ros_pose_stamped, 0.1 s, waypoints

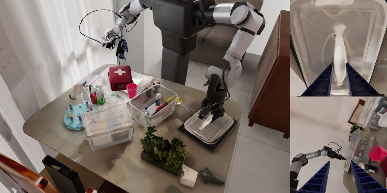R 346 -80 236, 36 93 2, 32 -11 -94, 50. L 238 493 41, 0 0 -100, 6 -100 0, 31. Camera 990 809 818, -52 -57 -64, -74 67 1
right_pose: {position: {x: 0.3463, y: -0.0799, z: 0.2356}, orientation: {x: -0.701, y: 0.007, z: -0.251, w: 0.668}}
right_gripper: {position: 0.0496}
left_pose: {position: {x: 0.2376, y: 0.4928, z: 0.0414}, orientation: {x: -1.000, y: -0.031, z: -0.002, w: 0.002}}
left_gripper: {position: 0.0310}

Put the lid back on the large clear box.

right_pose: {position: {x: 0.3463, y: -0.0803, z: 0.2360}, orientation: {x: -0.702, y: 0.009, z: -0.251, w: 0.666}}
right_gripper: {position: 0.0499}
left_pose: {position: {x: 0.2367, y: 0.4929, z: 0.0411}, orientation: {x: -1.000, y: -0.026, z: 0.002, w: 0.006}}
left_gripper: {position: 0.0001}
